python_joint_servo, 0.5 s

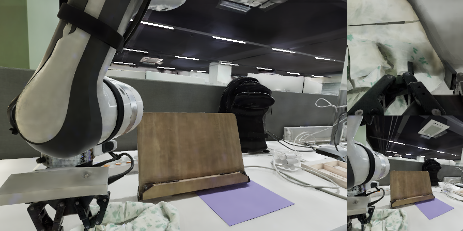R joints 33 38 8 -121 -14 158 60, 413 370 12, -1 -2 -100, 13 99 -2, 46. Camera 50 318 309, 92 -38 -11, -38 -92 5
arm.servo_j([0.568, 0.661, 0.143, -2.120, -0.249, 2.758, 1.040])
arm.gripper.move(0.046)

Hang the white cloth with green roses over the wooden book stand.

arm.servo_j([0.563, 0.677, 0.142, -2.129, -0.248, 2.799, 1.035])
arm.gripper.move(0.000)
